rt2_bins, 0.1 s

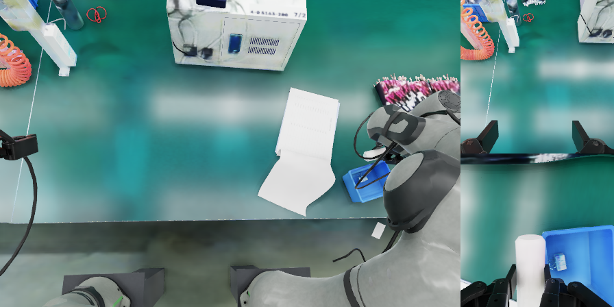R 437 -653 122, -8 -7 -99, -98 -18 9, 35. L 352 307 501, 50 0 -86, 0 -100 0, 88. Camera 163 -54 1047, 28 -9 -96, -2 -100 8

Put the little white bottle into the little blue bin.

0 109 131 129 131 131 133 255 128 128 128 128 128 128 0
